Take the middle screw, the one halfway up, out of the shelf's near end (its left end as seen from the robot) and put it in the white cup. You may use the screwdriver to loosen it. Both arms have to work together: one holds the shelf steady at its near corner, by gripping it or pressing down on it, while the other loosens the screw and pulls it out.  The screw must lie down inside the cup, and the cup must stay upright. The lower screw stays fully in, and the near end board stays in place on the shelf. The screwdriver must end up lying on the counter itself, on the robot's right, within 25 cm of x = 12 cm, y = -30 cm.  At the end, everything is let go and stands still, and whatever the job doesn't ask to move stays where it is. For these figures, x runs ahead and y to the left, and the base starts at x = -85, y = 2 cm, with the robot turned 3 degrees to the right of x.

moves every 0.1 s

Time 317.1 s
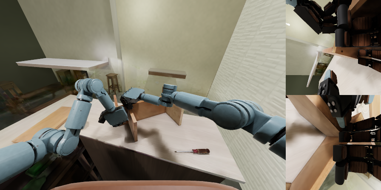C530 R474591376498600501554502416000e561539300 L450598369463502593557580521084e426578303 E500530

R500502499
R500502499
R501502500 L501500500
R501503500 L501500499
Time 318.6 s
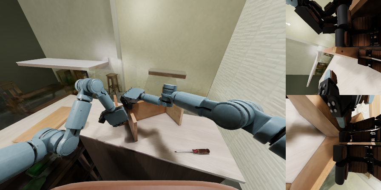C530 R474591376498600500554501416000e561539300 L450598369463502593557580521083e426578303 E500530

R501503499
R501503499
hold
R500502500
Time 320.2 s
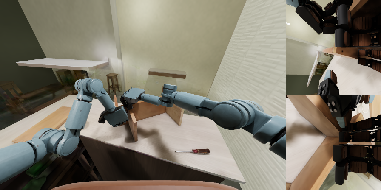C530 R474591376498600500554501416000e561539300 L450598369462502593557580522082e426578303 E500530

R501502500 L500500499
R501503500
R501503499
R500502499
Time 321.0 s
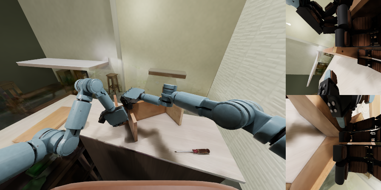C530 R474591376498600500554501416000e561539300 L450598369462501593557579522082e426578303 E500530

R500503499
R501502500
R501502500
R501502499
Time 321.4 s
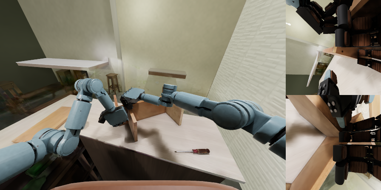C530 R474591376498600500554501416000e561539300 L450598369462502593557579522082e426578303 E500530

R501502499 L501501500
R500502500 L501501499
R500502500
R501503499
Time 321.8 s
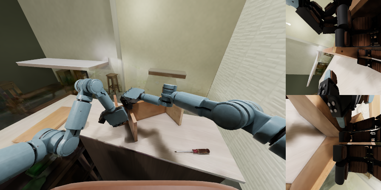C530 R474591376498600500554501416000e561539300 L450598369462501593557579522082e426579303 E500530

R501503499
R501502500
R500502500
R500502499
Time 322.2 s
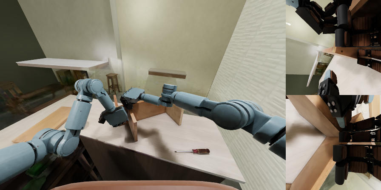C530 R474591376498600500554501416000e561539300 L450598369462502593557579522082e426579303 E500530

R501502499
R501502500
R501502500
R501503499
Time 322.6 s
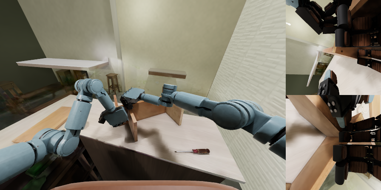C530 R474591376498600500554501416000e561539300 L450598369462502593557579522082e426579303 E500530

R500503499
R500502500
R501502500
R501502500
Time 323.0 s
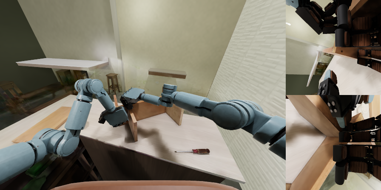C530 R474591376498600500554501416000e561539300 L450598369462502593557579522082e426579303 E500530

R501502499
R501502499
R500502500 L499501500
R500503499 L498501500
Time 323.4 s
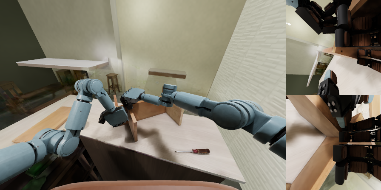C530 R474591376498600500554501416000e561539300 L450598369462501593557579522082e426579303 E500530

R501503499 L498500500
R501502500
R500502500
R501502499
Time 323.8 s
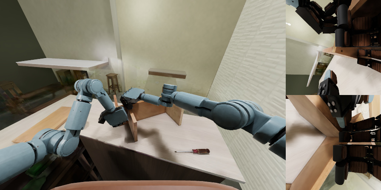C530 R474591376498600500554501416000e561539300 L450598369462501593557579522082e426579303 E500530

R501502499
R501502500
R500502500
R500502499
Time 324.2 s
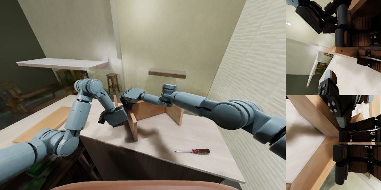C530 R474591376498600500554501416000e561539300 L450598369462501593557579522082e426579303 E500530

R501503499
R501502500
R501502500
R501503499 L501500500
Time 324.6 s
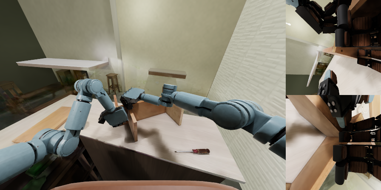C530 R474591376498600500554501416000e561539300 L450598369462501593557579522082e426579303 E500530

R500502499 L502500501
hold
R500502499 L501500500
R501502500 L502499501
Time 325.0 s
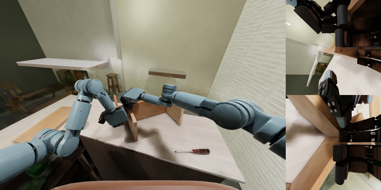C530 R474591376498600500554501416000e561539300 L450598369462502593557580521081e426579303 E500530

R501502500
R501502500 L502499500
R500502500 L502500501
R500502499
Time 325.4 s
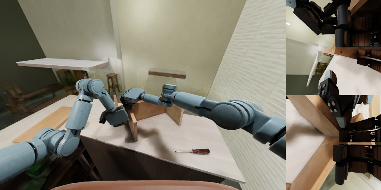C530 R474591376498600500554501416000e561539300 L451598369462502593557580521081e427578303 E500530

R501502499
R501502500
R501503500
R501503499
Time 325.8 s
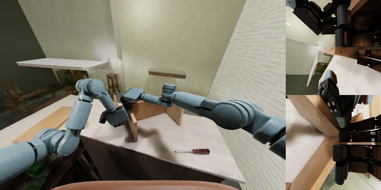C530 R474591376498600501554501416000e561539300 L451598369462502593557580521081e427578303 E500530

R500502499
R500502500
R501502500
R501502500
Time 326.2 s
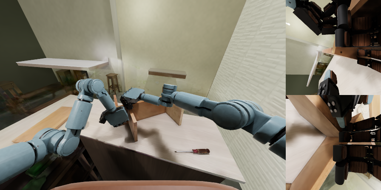C530 R474591376498600500554501416000e561539300 L451598369462502593557580521081e427578303 E500530

R501503499
R500503499 L500500497
L500501495
R501502499 L500497494505498502511
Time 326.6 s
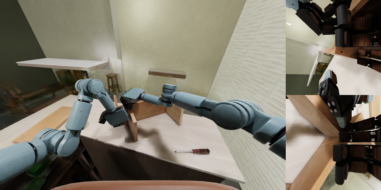C530 R474591376498600500554501416000e561539300 L451597368461500592556579524083e427579303 E500530

R501502500 L500493493510496503511
R500502500 L501493493512496503514
R501502499 L501494493512496504512
R501502499 L500493495507497503515
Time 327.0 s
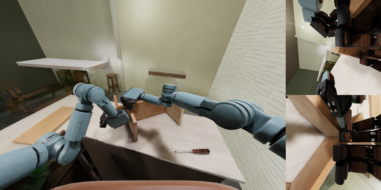C530 R474591376498600501554501416000e561539300 L451595365456483588550577540101e427585300 E500530

R500502500 L499492497504498501511
R500503500 L498491498503498501515
R501502499 L499490498503499501512
R501502499 L499489498504499501514
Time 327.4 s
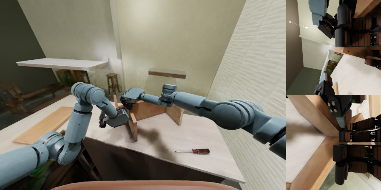C530 R474591376498600501554501416000e561539300 L450591364454478586548576545120e428585300 E500530

R501502500 L498489498503498501511
R500502500 L498489499503498501515
R500503499 L497488499503498501512
R501502499 L498493499502499500505
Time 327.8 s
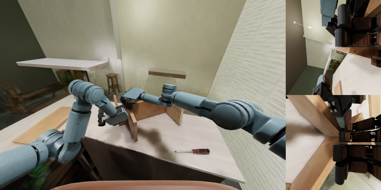C530 R474591376498600500554501416000e561539300 L449586364452474583545574550136e428583300 E500530

R501502500
R501502500 L500502501499500500495
R500503499 L500503501499500500495
R501503499 L501503500
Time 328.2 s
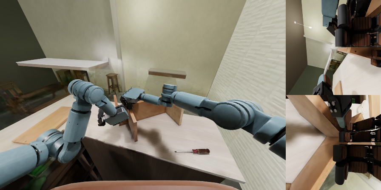C530 R474591376498600500554501416000e561539300 L449586364452474583545574550133e428583300 E500530

R501502499 L501503500499501500500
L500503501
R500502499 L500502501
R500502500 L500502500499500500500
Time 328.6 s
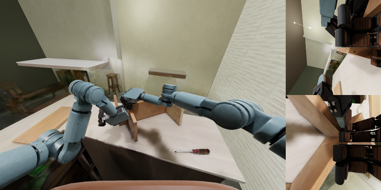C530 R474591376498600500554501416000e561539300 L449587364452474584546574549133e428583300 E500530

R500502500 L500502500499500499494
R501503499 L500502500499500499494
R501502499 L500503500
R501502500 L500503501
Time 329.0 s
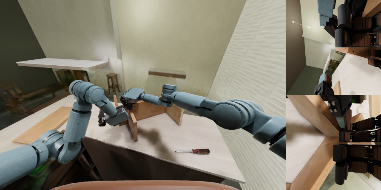C530 R474591376498600501554501416000e561539300 L450588364452476584546575548124e428584300 E500530

R501503500 L500503501499500500500
R500502500 L500502500
R500502499 L501502500
R501502499 L501502500499501500500
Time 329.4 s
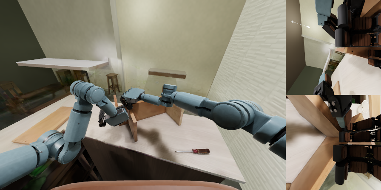C530 R474591376498600500554501416000e561539300 L450588364452477585546575547124e428584300 E500530

R501502500
R500502499
R500502499
R501503500
R501502500
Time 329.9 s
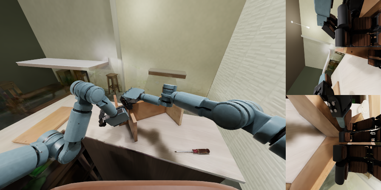C530 R474591376498600500554501416000e561539300 L450589364453477585547575546124e428584300 E500530

R501502499
R501502499
R500502499
R500503500
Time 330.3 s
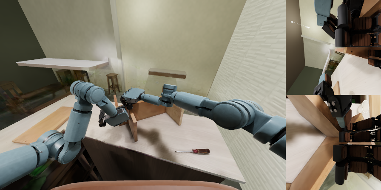C530 R474591376498600500554501416000e561539300 L450589364453477585547575546124e428584300 E500530

R501503500
R501502500
R500502499
R500502499 L499501501
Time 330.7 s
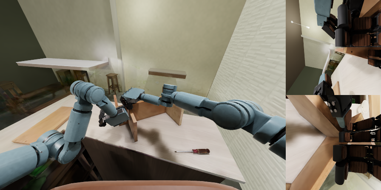C530 R474591376498600500554501416000e561539300 L450589364453477585547575546124e428584300 E500530

R501502500 L499502501501502500500
R501503500 L500502501501504500500
R501502499 L500502501501503500500
R501502499
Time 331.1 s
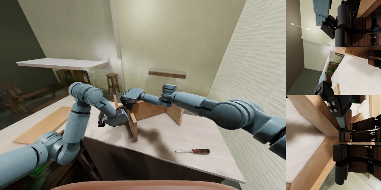C530 R474591376498600501554501416000e561539300 L450590365456476587549575545124e427585300 E500530

R500502500 L499501501
R500502500 L499500502
R501502499 L499500502
R501502499
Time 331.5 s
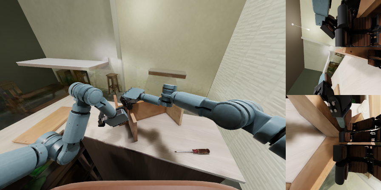C530 R474591376498600501554501416000e561539300 L450590365456476587549575545124e426585300 E500530

R501502500 L499500502
R500502500 L499500502
R500502500 L499500502
R501503499
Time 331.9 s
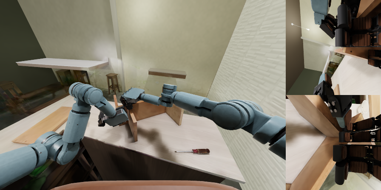C530 R474591376498600500554501416000e561539300 L449590366456476587549575545124e426585300 E500530

R501502499
R500502499
R500503499
R501502500
R501502500
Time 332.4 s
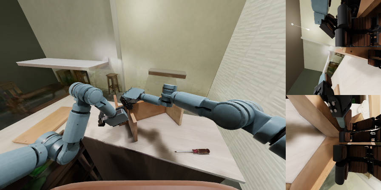C530 R474591376498600500554501416000e561539300 L449590366456476587549575545124e426585300 E500530

R500502499
R500502500
R501502500
R501502500
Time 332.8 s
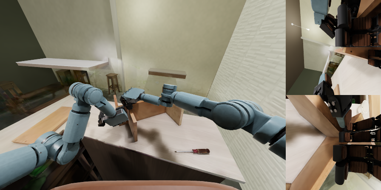C530 R474591376498600500554501416000e561539300 L449590366456476587549575545124e426585300 E500530

R501502500 L500501501
R501502499 L500502501
R501502499 L500502500
R500502499 L501502500
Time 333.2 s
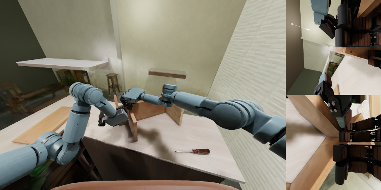C530 R474591376498600501554501416000e561539300 L449590366457476587549575545124e426585300 E500530

R500503500
R500502500
R501502499
R501503499
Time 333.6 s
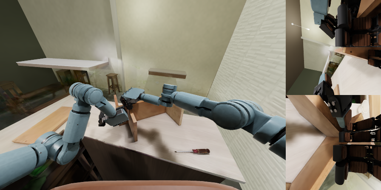C530 R474591376498600501554502416000e561539300 L449590366456476587549575545124e426585300 E500530

R501502500
R501502499
R500502499
R500502499
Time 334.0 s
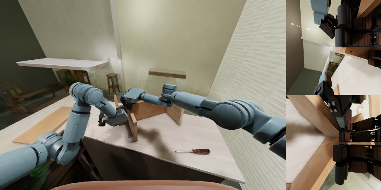C530 R474591376498600500554501416000e561539300 L450590366456476587549575545124e426586300 E500530

R501503500
R501503500 L500502500
R500502499 L500502500
R500502499 L499502500
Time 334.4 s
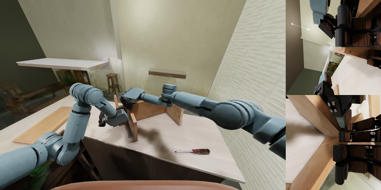C530 R474591376498600500554501416000e561539300 L450591366457476587549575545124e426586300 E500530

R501502500 L499502499
R501502500
R501502500
R501502499
